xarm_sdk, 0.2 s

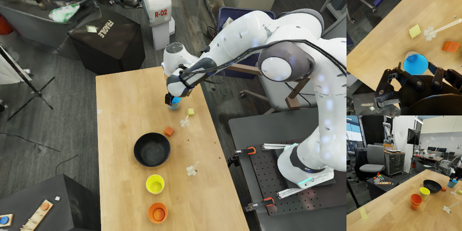R 470 -419 72, 0 0 -100, 53 85 0, 88. Camera 546 222 1006, -6 -50 -86, -99 11 0
arm.set_servo_cartesian([469.5, -419.3, 71.9, 179.8, 0.1, 148.1])
arm.set_gripper_position(850)

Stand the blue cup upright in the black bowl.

arm.set_servo_cartesian([467.4, -417.8, 71.7, 180.0, 0.0, 148.2])
arm.set_gripper_position(811)
